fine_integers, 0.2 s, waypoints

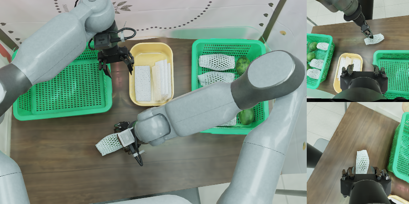R 290 28 102, 2 38 -93, 93 33 16, 64. L 487 -10 224, -34 -12 -93, 0 99 -12, 66. Camera 134 -61 1325, 22 -3 -98, -15 -99 0
29023,2832,10196,-16390,-23958,-4845,6398,48693,-1012,22442,-234,-27879,1728,6564

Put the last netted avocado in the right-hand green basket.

29375,4113,9498,-17354,-22721,-4929,6274,48688,-1021,22440,-251,-27868,1713,6476
